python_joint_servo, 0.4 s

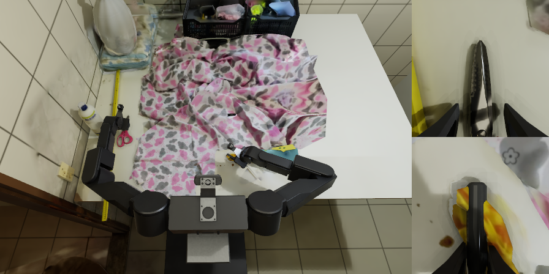R joints -52 55 79 -120 -62 -8 62, 338 -168 14, 19 29 -94, 84 -55 0, 21. L joints 51 -51 -47 56 64 -10 -60, 565 481 18, 43 -5 -90, -12 -99 0, 46. Camera -144 13 1210, 46 -1 -89, -1 -100 0
right.servo_j([-0.913, 0.968, 1.386, -2.095, -1.087, -0.137, 1.088])
right.gripper.move(0.021)
left.servo_j([0.889, -0.884, -0.815, 0.972, 1.116, -0.178, -1.049])
left.gripper.move(0.046)

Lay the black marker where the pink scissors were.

right.servo_j([-0.951, 0.990, 1.358, -2.142, -1.136, -0.147, 1.138])
right.gripper.move(0.000)
left.servo_j([0.897, -0.919, -0.796, 1.065, 1.135, -0.125, -1.118])
